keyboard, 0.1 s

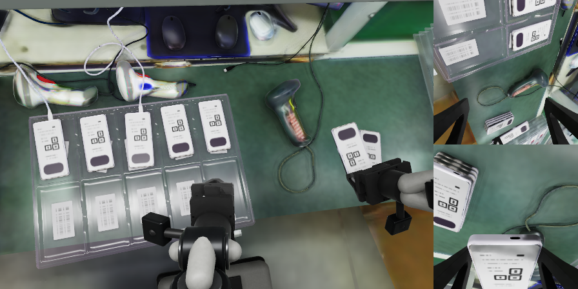R 437 636 114, -1 93 37, -95 11 -31, 62. L 84 555 41, 19 84 51, -12 -50 86, 75. Camera 772, 15 96 26, 99 -15 0

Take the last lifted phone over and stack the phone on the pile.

R> d9 f2 w1 k1 e4 j1 x41
